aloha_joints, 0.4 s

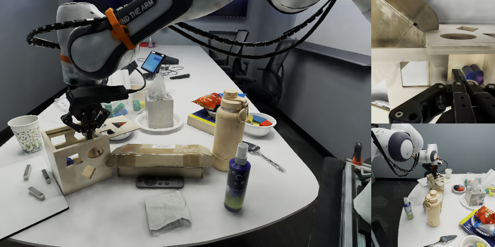R joints 13 50 11 -73 -11 129 40, 728 268 126, 10 3 -100, 25 97 5, 0. Camera 189 568 450, 50 -75 -44, -82 -57 3
[0.224, 0.866, 0.186, -1.281, -0.199, 2.246, 0.702, 0.00]

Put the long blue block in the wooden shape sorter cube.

[0.222, 0.859, 0.186, -1.292, -0.185, 2.254, 0.690, 0.00]
